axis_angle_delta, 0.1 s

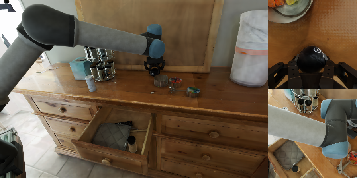R 861 16 23, 18 18 -97, -71 70 0, 45. Camera 284 -554 405, 48 70 -53, 78 -61 -9

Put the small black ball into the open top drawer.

position: 0.0 0.0 1.2; gripper: 0.5
